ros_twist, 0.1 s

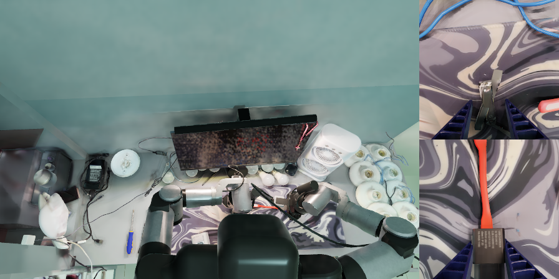R 278 -264 19, 4 29 -96, 99 -13 0, 37. L 290 -40 20, 10 0 -100, 0 -100 0, 43. Camera 60 54 1274, 41 2 -91, 1 -100 -2

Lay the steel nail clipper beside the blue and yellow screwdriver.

right_twist: {linear: {x: 0.000, y: 0.000, z: 0.000}, angular: {x: 0.00, y: 0.00, z: 0.00}}
right_gripper: {position: 0.000}
left_twist: {linear: {x: -0.010, y: -0.005, z: -0.005}, angular: {x: 0.00, y: 0.02, z: 0.01}}
left_gripper: {position: 0.044}
